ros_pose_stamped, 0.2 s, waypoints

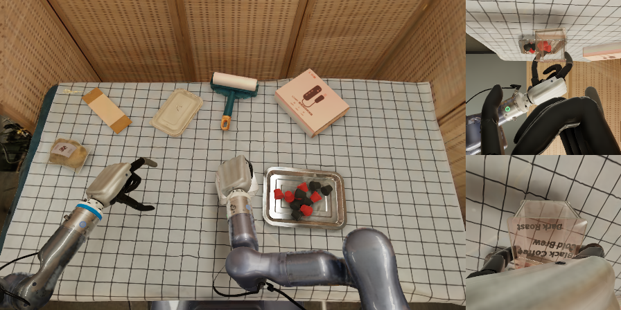R 447 -22 89, 5 -9 -99, 95 30 2, 68, tips -2 87 130, -8 143 144, -23 81 103, -33 82 79, -50 83 72. L 406 199 173, 7 -89 -44, 100 8 1, 96, tips 23 68 139, 31 152 143, 35 78 87, 45 82 71, 57 84 57. Camera 223 -8 857, 37 0 -93, 3 -100 1
right_pose: {position: {x: 0.4469, y: -0.0222, z: 0.0891}, orientation: {x: 0.590, y: 0.806, z: -0.023, w: 0.046}}
right_gripper: {position: 0.0682}
right_thumb: {thumb_x: -0.0017, thumb_y: 0.0868, thumb_z: 0.1298}
right_index: {index_x: -0.0077, index_y: 0.1432, index_z: 0.1440}
right_middle: {middle_x: -0.0232, middle_y: 0.0808, middle_z: 0.1032}
right_ring: {ring_x: -0.0331, ring_y: 0.0824, ring_z: 0.0790}
right_little: {little_x: -0.0500, little_y: 0.0833, little_z: 0.0717}
left_pose: {position: {x: 0.4055, y: 0.1988, z: 0.1728}, orientation: {x: 0.579, y: 0.622, z: -0.354, w: 0.390}}
left_gripper: {position: 0.0964}
left_thumb: {thumb_x: 0.0227, thumb_y: 0.0683, thumb_z: 0.1392}
left_index: {index_x: 0.0312, index_y: 0.1521, index_z: 0.1432}
left_middle: {middle_x: 0.0351, middle_y: 0.0780, middle_z: 0.0871}
left_ring: {ring_x: 0.0446, ring_y: 0.0824, ring_z: 0.0707}
left_little: {little_x: 0.0568, little_y: 0.0844, little_z: 0.0570}

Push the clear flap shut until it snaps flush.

right_pose: {position: {x: 0.4472, y: -0.0225, z: 0.0799}, orientation: {x: 0.579, y: 0.812, z: -0.037, w: 0.063}}
right_gripper: {position: 0.0222}
right_thumb: {thumb_x: -0.0018, thumb_y: 0.0866, thumb_z: 0.1300}
left_pose: {position: {x: 0.4044, y: 0.2051, z: 0.1729}, orientation: {x: 0.581, y: 0.624, z: -0.352, w: 0.387}}
left_gripper: {position: 0.1027}
